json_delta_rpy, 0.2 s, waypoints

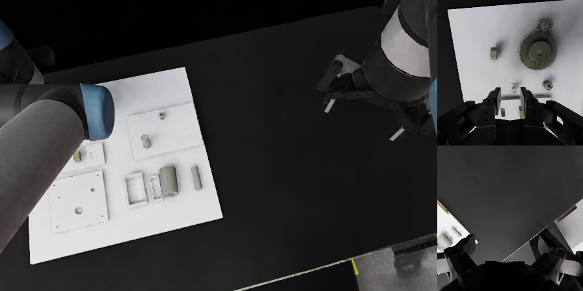R 334 -251 306, 1 1 -100, -67 -74 -2, 85. L 577 230 69, 1 0 -100, -8 -100 0, 28. Camera 149 4 760, 40 -11 -91, -26 -96 0

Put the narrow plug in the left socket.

{"left": {"position": {"x": 49.6, "y": 18.4, "z": -2.3}, "rotation": {"roll": 0.0, "pitch": 0.4, "yaw": -3.3}}}
